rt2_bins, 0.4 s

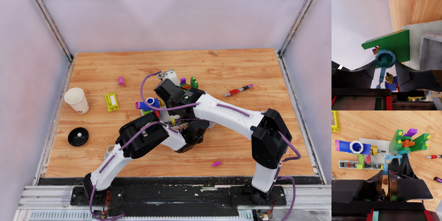R 317 2 158, 66 15 -74, 33 -94 11, 13. L 384 -50 91, 99 -3 -12, -11 25 -96, 59. Camera -179 3 955, 51 4 -86, 1 -100 -4

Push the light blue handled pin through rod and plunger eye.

0 128 128 128 128 129 129 255 128 128 128 128 128 127 202
